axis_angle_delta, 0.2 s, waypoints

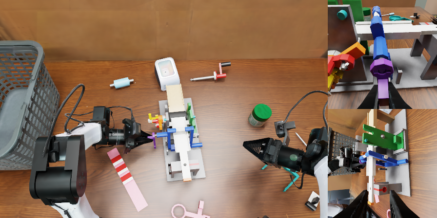R 249 -220 200, 47 75 -46, 3 -54 -84, 27. L 319 93 100, 5 -96 -29, -100 -7 4, 11. Camera 20 36 866, 48 0 -88, -2 -100 -1

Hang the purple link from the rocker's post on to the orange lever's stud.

right rotation: -0.66 -0.66 0.36 0.4; gripper: 2.8
left position: 0.1 0.1 -0.1; rotation: 0.35 -0.64 0.68 1.6; gripper: 0.0
